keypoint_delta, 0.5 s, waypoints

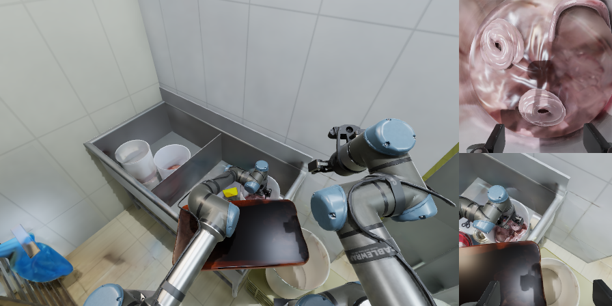R 323 546 440, 4 89 45, 100 -1 -6, 88. L 204 1216 775, 5 100 -2, -89 6 45, 76. Camera 1323, 0 72 70, 100 0 0

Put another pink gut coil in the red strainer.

L501557497495500501504499497
